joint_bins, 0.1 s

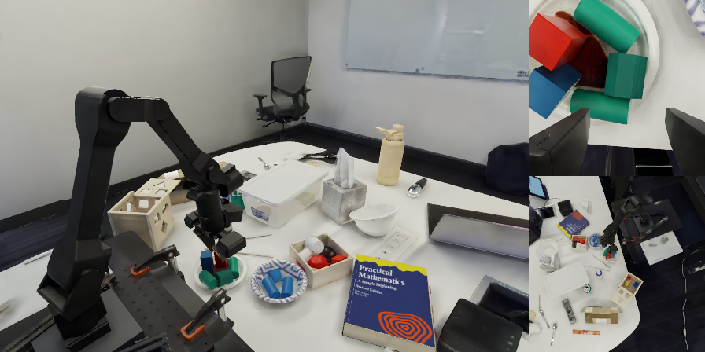R joints 10 116 56 -26 -1 12, 322 60 120, 7 2 -100, -3 -100 -3, 44. Camera -28 -481 644, 63 64 -44, 70 -71 -3

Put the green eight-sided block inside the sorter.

127 128 128 129 128 133 131
